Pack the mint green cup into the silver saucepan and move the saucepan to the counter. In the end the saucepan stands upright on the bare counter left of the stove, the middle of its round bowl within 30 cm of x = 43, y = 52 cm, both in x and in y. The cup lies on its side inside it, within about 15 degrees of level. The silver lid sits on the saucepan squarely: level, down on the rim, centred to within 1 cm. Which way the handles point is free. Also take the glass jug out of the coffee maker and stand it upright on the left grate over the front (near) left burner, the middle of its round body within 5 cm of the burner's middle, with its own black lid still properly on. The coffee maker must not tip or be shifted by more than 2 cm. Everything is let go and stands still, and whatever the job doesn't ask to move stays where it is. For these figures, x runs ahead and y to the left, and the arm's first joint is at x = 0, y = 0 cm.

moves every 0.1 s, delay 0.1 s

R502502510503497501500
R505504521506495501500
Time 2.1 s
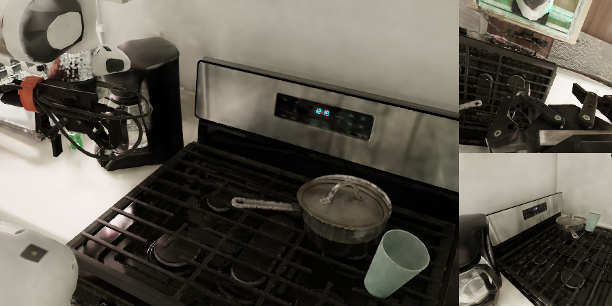C534 R434622423492600500403492523087e405545309

R508507535509492502500
R510510545511489503500
R509512548512488505500
R508513551512488506500
R508512553512488506500
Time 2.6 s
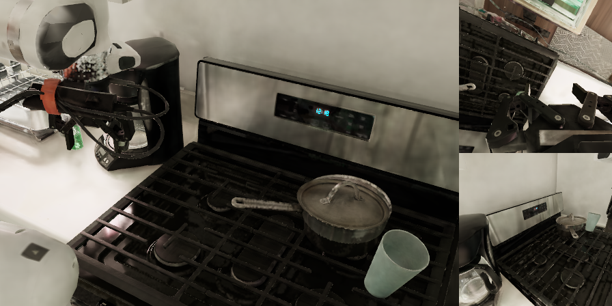C534 R437624434491599510401489512087e409542313

R508510552512488505500
R509509554513487505500
R509507555514487505500
R509506552513488505500
R510507552513487504460
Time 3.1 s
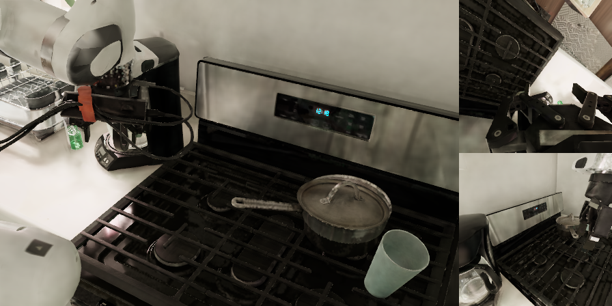C534 R440628450483596524401484495087e417535324

R511508554515486504460
R509506546512488504460
R510508546514487504464
R511508548516486504473
R512509549518484504482
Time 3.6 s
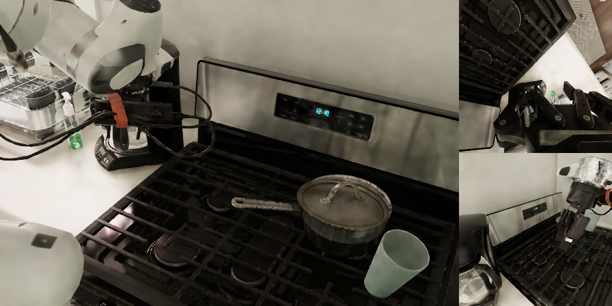C534 R443632465473590535405481477053e425532337

R513511548519484503491
R513512546519483502500
R513512544519483502500
R513511543520483502500
R513511542520483502500
